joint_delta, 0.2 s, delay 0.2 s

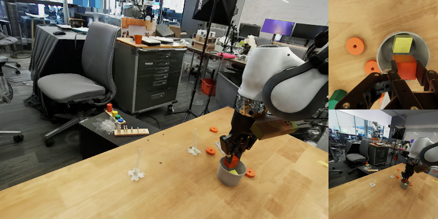R joints 3 36 2 -116 -4 150 23, 587 63 82, -2 0 -100, 25 97 -1, 33. Camera 383 568 464, 66 -60 -45, -62 -78 13

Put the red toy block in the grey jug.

R504555494522494545502467
